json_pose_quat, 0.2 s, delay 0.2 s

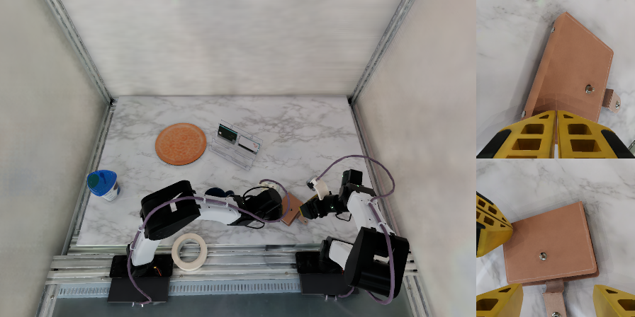R 186 -253 65, 26 56 -79, 58 -74 -33, 49. L 182 -160 32, 30 -62 -73, -31 -78 54, 0. Camera -160 16 970, 51 -3 -86, -2 -100 2
{"right": {"position": [0.186, -0.253, 0.065], "rotation": [0.246, -0.908, -0.263, -0.215], "gripper": 0.049}, "left": {"position": [0.182, -0.160, 0.032], "rotation": [0.314, 0.924, -0.100, 0.196], "gripper": 0.000}}

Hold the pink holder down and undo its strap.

{"right": {"position": [0.197, -0.265, 0.067], "rotation": [0.310, -0.938, -0.129, -0.085], "gripper": 0.050}, "left": {"position": [0.190, -0.145, 0.046], "rotation": [0.296, 0.930, -0.123, 0.180]}}
